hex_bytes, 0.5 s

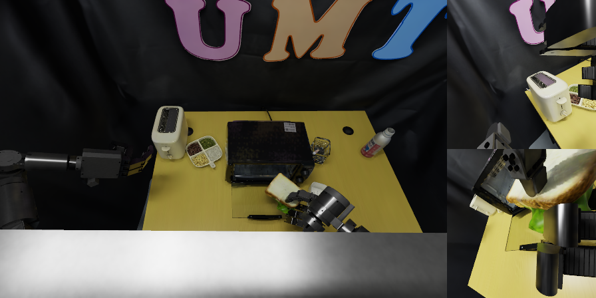R 243 819 270, -71 32 63, -20 -95 25, 0, tips -60 -78 125, -65 -107 130, -34 -83 64, -6 -90 63. L -378 652 404, -32 44 84, 94 7 32, 128, tips -62 48 146, -95 191 126, -74 219 119, -11 105 32. Base. Camera 957, 0 85 53, 100 0 0

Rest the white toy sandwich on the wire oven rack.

76585B9337F47F8810FFF8008008007FB7F48098037FF80D800800800800800800800800800021800800800800800800800800800800800800800800800
